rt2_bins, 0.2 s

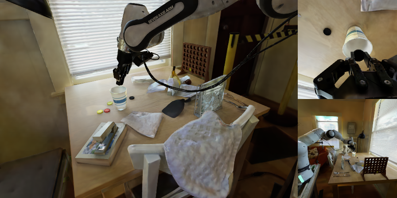R 798 323 154, 34 13 -93, -37 93 0, 29. Camera 167 734 441, 64 -61 -47, -71 -70 -6

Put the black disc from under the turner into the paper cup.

0 128 128 129 128 128 128 255
